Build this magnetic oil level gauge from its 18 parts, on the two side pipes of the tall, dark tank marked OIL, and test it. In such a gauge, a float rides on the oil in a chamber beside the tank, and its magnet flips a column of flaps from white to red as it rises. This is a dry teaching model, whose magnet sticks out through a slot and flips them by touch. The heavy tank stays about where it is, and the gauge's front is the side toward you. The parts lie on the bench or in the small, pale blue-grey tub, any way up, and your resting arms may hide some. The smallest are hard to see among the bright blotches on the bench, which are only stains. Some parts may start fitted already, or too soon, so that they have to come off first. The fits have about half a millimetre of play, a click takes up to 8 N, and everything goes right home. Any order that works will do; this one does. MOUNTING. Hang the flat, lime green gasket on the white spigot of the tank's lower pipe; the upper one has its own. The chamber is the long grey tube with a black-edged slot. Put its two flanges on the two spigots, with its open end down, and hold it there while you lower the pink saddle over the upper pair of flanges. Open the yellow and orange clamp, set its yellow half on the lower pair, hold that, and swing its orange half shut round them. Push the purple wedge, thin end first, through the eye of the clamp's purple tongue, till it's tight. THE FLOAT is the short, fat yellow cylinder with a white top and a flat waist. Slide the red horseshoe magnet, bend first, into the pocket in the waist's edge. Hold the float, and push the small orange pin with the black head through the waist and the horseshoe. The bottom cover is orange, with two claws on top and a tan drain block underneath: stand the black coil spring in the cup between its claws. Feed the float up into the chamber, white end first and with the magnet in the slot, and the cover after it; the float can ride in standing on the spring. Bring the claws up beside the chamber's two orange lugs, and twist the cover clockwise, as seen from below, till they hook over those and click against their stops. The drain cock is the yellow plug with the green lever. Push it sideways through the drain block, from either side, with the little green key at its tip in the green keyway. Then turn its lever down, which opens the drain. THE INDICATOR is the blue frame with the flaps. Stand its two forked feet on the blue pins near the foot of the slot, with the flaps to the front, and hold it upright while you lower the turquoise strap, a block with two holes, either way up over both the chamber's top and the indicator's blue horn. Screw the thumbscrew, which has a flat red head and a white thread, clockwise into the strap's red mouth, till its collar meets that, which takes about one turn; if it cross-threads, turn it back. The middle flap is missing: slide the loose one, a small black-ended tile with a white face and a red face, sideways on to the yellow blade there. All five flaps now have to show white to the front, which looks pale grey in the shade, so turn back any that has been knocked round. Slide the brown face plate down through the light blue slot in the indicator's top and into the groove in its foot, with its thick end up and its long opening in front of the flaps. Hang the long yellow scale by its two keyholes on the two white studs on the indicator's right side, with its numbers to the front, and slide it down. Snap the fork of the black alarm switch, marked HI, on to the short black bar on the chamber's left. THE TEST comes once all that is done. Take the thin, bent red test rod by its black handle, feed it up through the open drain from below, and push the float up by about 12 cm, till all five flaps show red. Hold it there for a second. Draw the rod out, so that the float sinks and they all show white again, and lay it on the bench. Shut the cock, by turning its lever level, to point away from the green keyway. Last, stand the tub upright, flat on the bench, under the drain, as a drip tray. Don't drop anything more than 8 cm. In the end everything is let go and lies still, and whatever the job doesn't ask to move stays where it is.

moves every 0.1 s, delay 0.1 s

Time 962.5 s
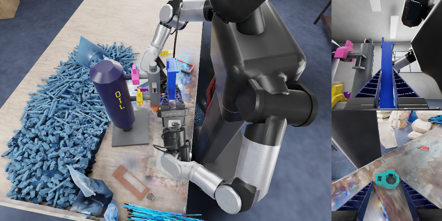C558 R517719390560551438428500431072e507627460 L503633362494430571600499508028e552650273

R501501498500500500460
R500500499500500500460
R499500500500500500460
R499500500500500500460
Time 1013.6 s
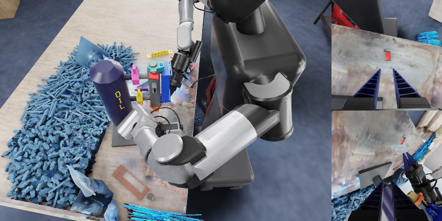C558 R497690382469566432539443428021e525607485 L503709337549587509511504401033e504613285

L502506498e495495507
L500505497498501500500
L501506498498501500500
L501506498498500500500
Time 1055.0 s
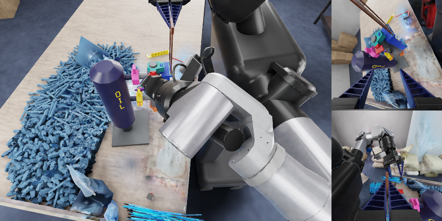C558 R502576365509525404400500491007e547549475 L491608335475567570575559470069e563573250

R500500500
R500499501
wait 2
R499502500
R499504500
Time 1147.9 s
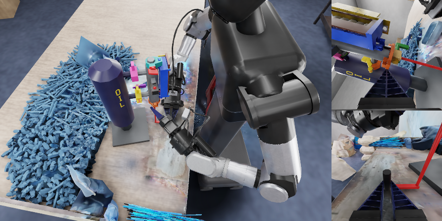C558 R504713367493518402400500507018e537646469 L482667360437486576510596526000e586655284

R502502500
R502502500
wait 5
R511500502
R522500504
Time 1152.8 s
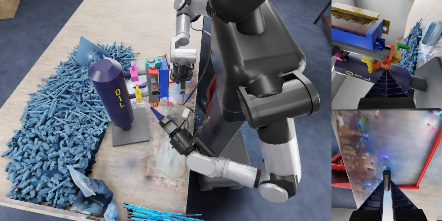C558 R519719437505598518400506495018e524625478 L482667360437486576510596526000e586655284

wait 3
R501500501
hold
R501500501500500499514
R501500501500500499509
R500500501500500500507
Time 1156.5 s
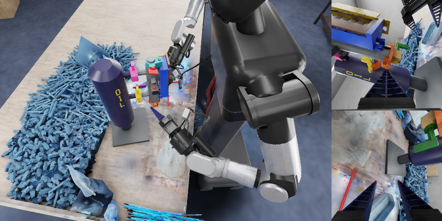C558 R485694401461559429431431481056e545609492 L482667360437486576510596526000e586655284

R483484487491489513500
R485485488491489513500
R486485488492489512500
R487486489492489512500
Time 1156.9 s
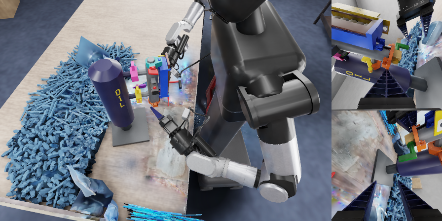C558 R480687395465541416448417481056e548618490 L482667360437486576510596526000e586655284

R488484490492489513500
R490485492492489512500
R493486493493487512500
R494487494493487512500
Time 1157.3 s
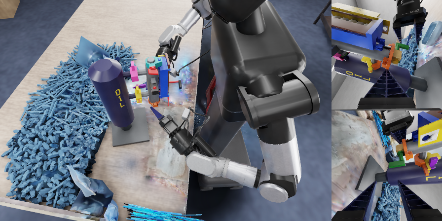C558 R478680390478523405469406484056e544627486 L482667360437486576510596526000e586655284

R496488495493487511500
R497490496493487510500
R500493496493486510500
R503495497493486510500
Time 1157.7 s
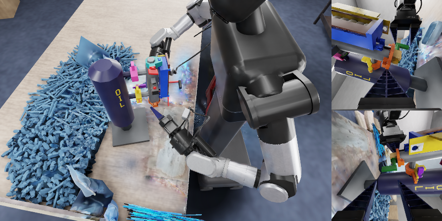C558 R478675388496510401487401491056e537633480 L482667360437486576510596526000e586655284

R504497498495488507500
R503499499496491505500
R504499499496491505500
R503500499497493503500
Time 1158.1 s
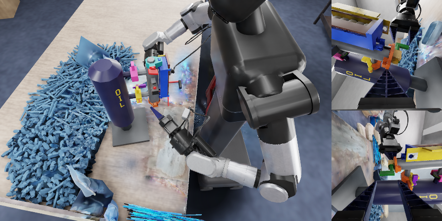C558 R481674387512503401497400497056e530637473 L482667360437486576510596526000e586655284

R502500499498495502500
R504501499498495503500
R502501499498497502500
hold
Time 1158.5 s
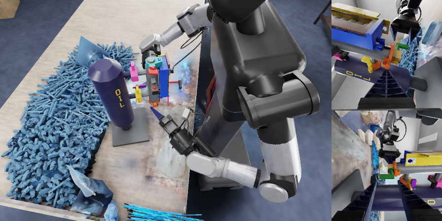C558 R482674387518500402500400500056e526638470 L482667360437486576510596526000e586655284

Re497497501
Re497496501
hold
hold
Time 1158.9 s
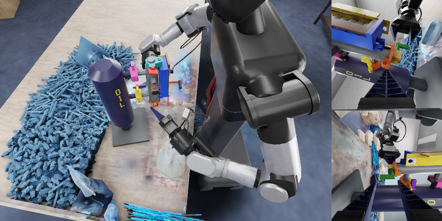C558 R482674387518500402500400500056e525638469 L482667360437486576510596526000e586655284

hold
hold
hold
hold
hold
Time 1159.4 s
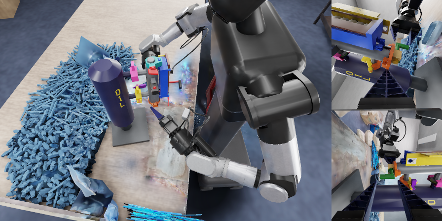C558 R482674387518500402500400500056e525638469 L482667360437486576510596526000e586655284

hold
R500500495500498500500
R500500490500497500500
R501499488499496500500
R501500493
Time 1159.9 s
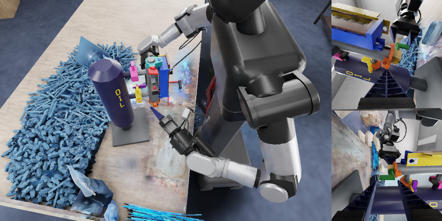C558 R482674384521500402500400500056e523638467 L482667360437486576510596526000e586655284

R501500494
R502500494
R503500493
R503500493
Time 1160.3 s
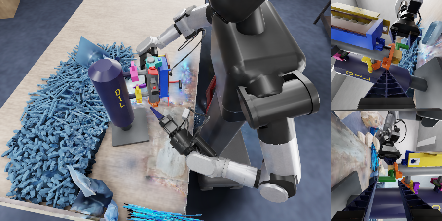C558 R482674382522500402501400501056e522639466 L482667360437486576510596526000e586655284

R503500493e497497501
R503500494e496496501
R502501497500499499460
R501500499500500499460
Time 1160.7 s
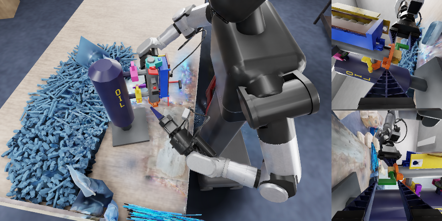C558 R483674380522499402500400501050e522638466 L482667360437486576510596526000e586655284

R501500499500500500460
R501500499500500500460
R501500500500500500460
R501500500
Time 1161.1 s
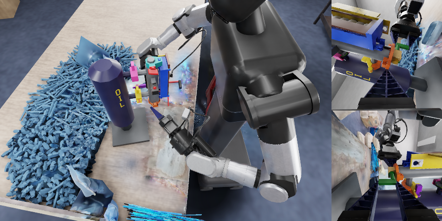C558 R483674380522499402500400501043e522638466 L482667360437486576510596526000e586655284

R500500500
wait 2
R502500500501500492490
R504501500503499484490
R504500501504499481490
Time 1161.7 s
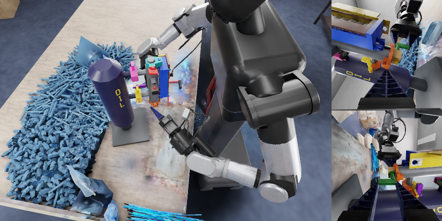C558 R483674380522499402488401499043e522637467 L482667360437486576510596526000e586655284

R503500501504500482490
R503499500504500482490
R504499500504500481490
R503499500504500481490
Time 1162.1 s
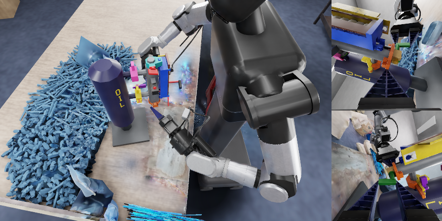C558 R484674380521499402464407493043e522635469 L482667360437486576510596526000e586655284

R503499500504499482490
R503498500504499482490
R503498500504500482490
R503498500504500481490
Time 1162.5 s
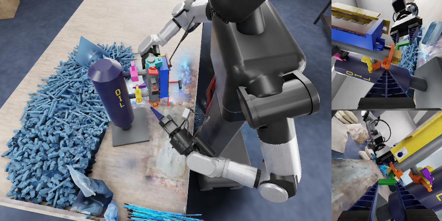C558 R485674381521499402437423487043e521632471 L482667360437486576510596526000e586655284

R503498500504500481490
R502497500503500482490
R502497500503500482490
R502497500504500482490
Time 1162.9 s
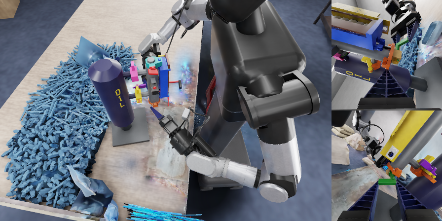C558 R486673381520499402420442484043e520630472 L482667360437486576510596526000e586655284

R502497500504500482490
R501496500503499481490
R501496500503499481490
R501496500504500482490
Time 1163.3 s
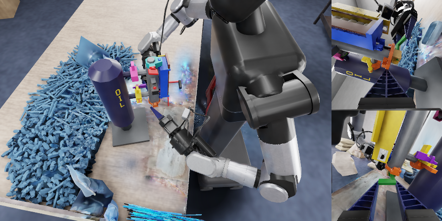C558 R486672381520499402406471481043e519627473 L482667360437486576510596526000e586655284

R501496500504500482490
R500496500503500482490
R500496500503500481490
R500497500502500489490
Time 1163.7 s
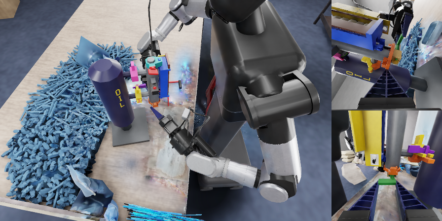C558 R486671381520499402402496480043e518625473 L482667360437486576510596526000e586655284

hold
hold
hold
R499499500500500500514
R499499500500500500509
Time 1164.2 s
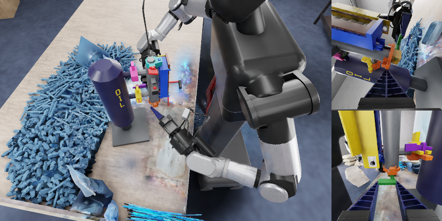C558 R486671381520499402402502480043e517624473 L482667360437486576510596526000e586655284

R500499500500500500507
hold
hold
hold
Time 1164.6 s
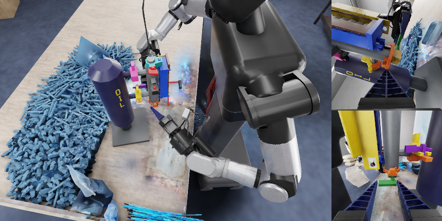C558 R486670381520499402402502480052e517623474 L482667360437486576510596526000e586654284

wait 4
R498500511 L503500495
R495500522 L506501491
R493501527501502500500 L510503485
R494501525501504500500 L512504480
R495503523503510500533 L513505477
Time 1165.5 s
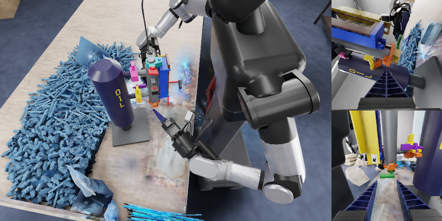C558 R484671390517500401402502483052e520622477 L486667355438485577510596526000e590652282

R496505522504516499533 L514506476
R499507523504518498521 L513506479
R500510524505517498500 L510506482
R499513526505517498500 L507504487
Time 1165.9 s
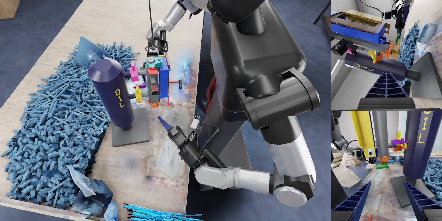C558 R482675401492508401400504508084e530616485 L491668348438485577510596526000e594649281

R499515528504517498500 L504503490
R500518529505518497500 L502502494
R500520529505518497500 L500502497
R502511516502510499500 L499501498
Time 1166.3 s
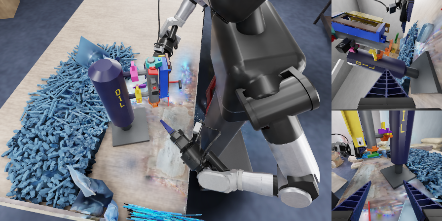C558 R481681412470514406405505531084e539612490 L493669346438486577510596526000e595647280

R501512516503510499500 L499501498
R497517523504515499500 L499501498
R501514516503510498500 L499501498
R501513514503510498500
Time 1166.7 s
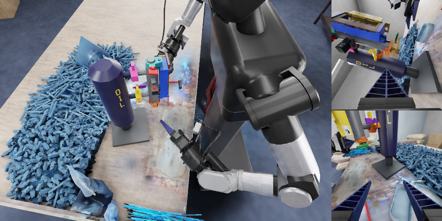C558 R481688420453520414413506549084e546612492 L493669345437486577510596526000e595647280

R497517520504515499500
R502524521505517498500
R501520515504516498500
R501512508502510499500
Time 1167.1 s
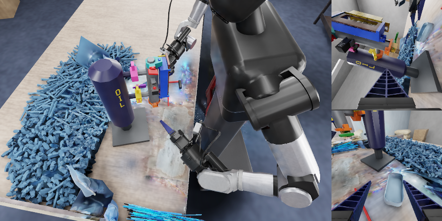C558 R480695428437526427424503565084e551613492 L492669345437486577510596526000e595647280

R500510505502509499500
R498511506503512499500
R501511503502511499500e523513496
R500505501501506499500e516509497
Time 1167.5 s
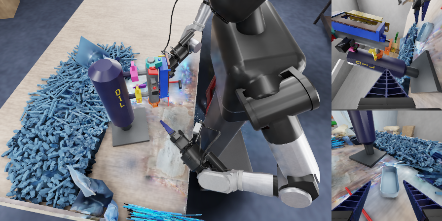C558 R480701431426531440437500578084e558617491 L492669345437486577510596526000e595647280

R499504501500504500500
R498504500
R500507500500502500500
R499506500501502500500
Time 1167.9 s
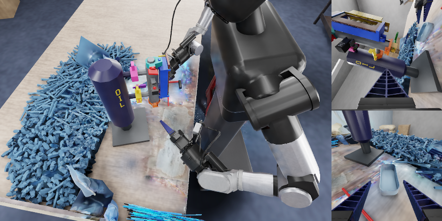C558 R480703432424531443440500580084e562619490 L492669345437486577510596526000e595647280

R499506500
R499505500500502500500
R499504500
hold
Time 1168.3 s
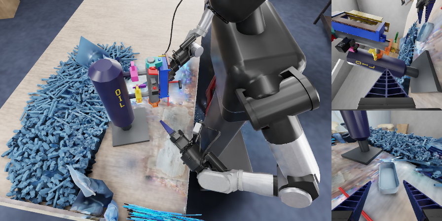C558 R480706432423532445442500581084e563622490 L492669345437486577510596526000e595647280

hold
hold
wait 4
R498508501500499500500
R497515502500497500500
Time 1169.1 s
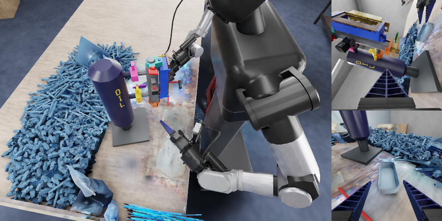C558 R480706432423532445442500581084e563623489 L492669345437486577510596526000e595647280

R497517503500496500500
R498512503
R496507499
R495504496
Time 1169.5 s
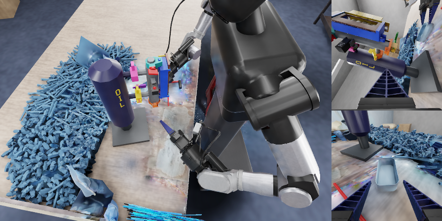C558 R478711432425532442439500579084e559626488 L492669345437486577510596526000e595647280

R494503496
R496503497501499499500
R496503497
R496502496
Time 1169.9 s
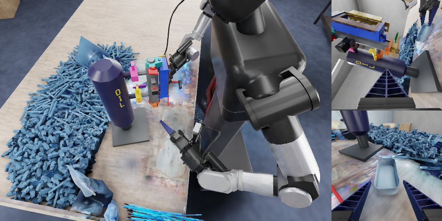C558 R476712431426532441438500578084e558628487 L492669345437486577510596526000e595647280

R496503496
R497503498
R499502500500500500460
R501501500500500500460
